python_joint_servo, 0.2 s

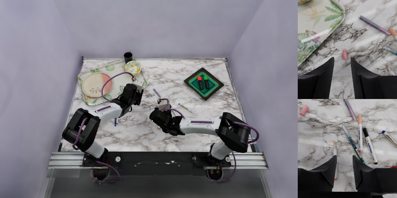R joints 63 92 46 -6 45 35, 248 -37 72, 82 8 -57, 15 -98 9, 37. L joints -31 89 43 11 -7 -4, 363 115 88, 77 -31 -57, -38 -92 -2, 36. Camera -160 54 966, 50 -1 -87, 0 -100 1
right.servo_j([1.107, 1.597, 0.807, -0.108, 0.782, 0.618])
right.gripper.move(0.037)
left.servo_j([-0.535, 1.547, 0.756, 0.188, -0.129, -0.064])
left.gripper.move(0.036)

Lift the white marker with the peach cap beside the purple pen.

right.servo_j([0.984, 1.506, 0.790, 0.007, 0.688, 0.470])
left.servo_j([-0.499, 1.448, 0.719, 0.188, 0.048, 0.036])
left.gripper.move(0.037)
